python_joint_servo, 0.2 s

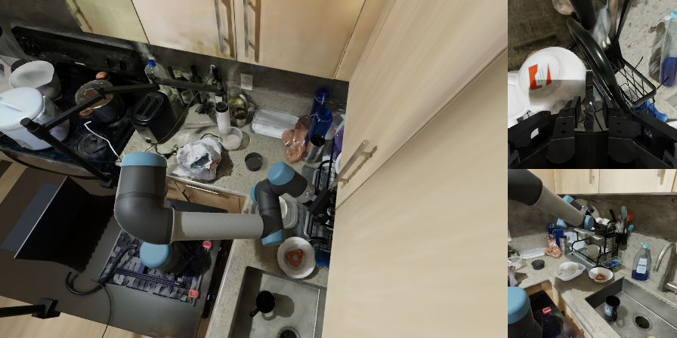R joints -224 -78 104 -167 -113 44, 515 -449 372, 25 -78 -57, -93 -2 -37, 27. Camera 144 -368 1198, 35 28 -89, 64 -77 1
arm.servo_j([-3.913, -1.359, 1.810, -2.921, -1.972, 0.775])
arm.gripper.move(0.027)

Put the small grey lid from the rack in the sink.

arm.servo_j([-3.914, -1.359, 1.808, -2.922, -1.970, 0.775])
arm.gripper.move(0.000)
